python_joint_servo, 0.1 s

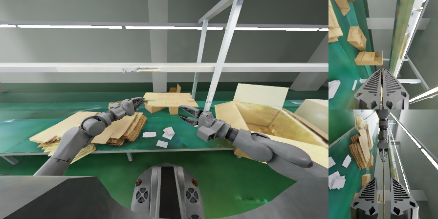R joints -120 -59 11 -135 -37 12 0, 224 -73 325, 71 70 0, 0 0 100, 52. L joints 91 34 -8 -113 -135 24 18, 383 177 326, 85 -53 0, 0 1 100, 3. Base. Head 0 30. Camera -236 26 609, 86 0 -51, 0 -100 0
right.servo_j([-2.090, -1.031, 0.199, -2.360, -0.642, 0.215, -0.006])
right.gripper.move(0.052)
left.servo_j([1.590, 0.601, -0.140, -1.976, -2.349, 0.412, 0.317])
left.gripper.move(0.003)
base.move(0.000, 0.000, 0.000)
head.move(0.000, 0.528)

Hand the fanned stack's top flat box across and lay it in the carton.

right.servo_j([-2.053, -1.036, 0.154, -2.360, -0.642, 0.199, 0.002])
left.gripper.move(0.000)
base.move(0.000, 0.000, 0.001)
head.move(0.000, 0.527)
